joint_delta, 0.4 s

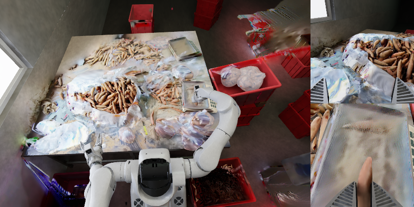R joints 66 -40 -153 -79 134 -26 -18, 677 -382 145, 46 -11 -88, 3 -99 14, 25. L joints 151 3 -34 -174 -44 4 25, 273 439 325, 84 40 -37, 44 -90 0, 119. Camera -169 -12 1364, 56 0 -83, -4 -100 -3

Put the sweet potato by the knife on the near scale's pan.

R477504502512495517508512
